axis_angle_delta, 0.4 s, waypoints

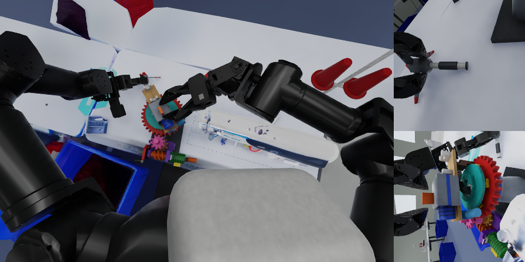R 302 201 302, -43 76 -49, -87 -49 0, 37. L 485 394 39, 54 -32 -78, -16 87 -47, 29. Camera 149 58 863, 20 5 -98, 24 -97 0

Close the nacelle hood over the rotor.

right position: -0.3 0.7 -0.6; rotation: -0.75 -0.17 -0.64 0.3; gripper: 3.7
left position: 0.0 0.0 0.0; gripper: 1.5
